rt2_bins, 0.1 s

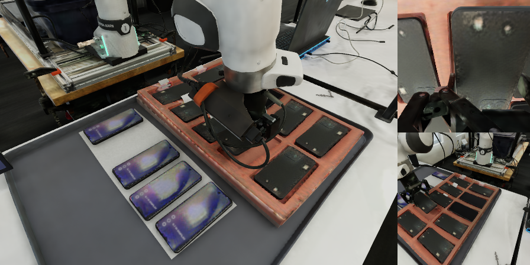R 687 -101 91, 3 25 -97, -99 17 1, 75. Camera 858 -480 466, -47 54 -69, 74 67 2

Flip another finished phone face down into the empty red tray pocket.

0 129 129 126 129 127 129 126
